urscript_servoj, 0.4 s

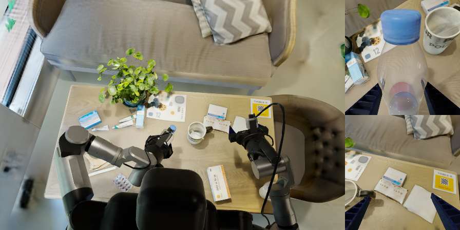R joints 2 -49 -13 -127 -51 60 -86, 436 -319 252, 78 21 -59, 28 -96 2, 103. L joints -76 46 -92 -131 17 79 4, 361 25 173, 64 -25 -73, -50 -85 -15, 63. Camera 56 -25 1334, 35 2 -94, 7 -100 1
servoj([0.0301, -0.8571, -0.2221, -2.2156, -0.8916, 1.0518, -1.5072]) # right
rq_move(2) # right
servoj([-1.3230, 0.7958, -1.6124, -2.2916, 0.3022, 1.3847, 0.0745]) # left
rq_move(99) # left

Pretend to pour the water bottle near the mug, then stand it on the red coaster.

rq_move(0) # right
servoj([-1.0556, 0.9056, -1.7465, -2.3520, -0.3300, 1.3691, -0.0980]) # left
rq_move(197) # left
